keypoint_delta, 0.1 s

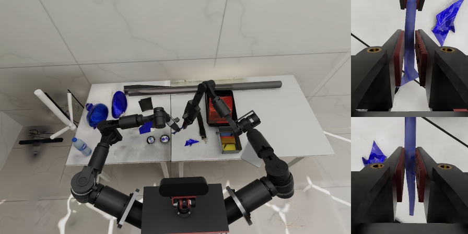R 34 1147 678, -29 94 -18, -54 0 84, 10. L -14 1131 645, 27 94 21, 61 0 -80, 12. Camera 1289, -2 83 55, 100 3 0

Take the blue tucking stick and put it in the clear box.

R500500500497500505503500495 L500500500518500478483500522
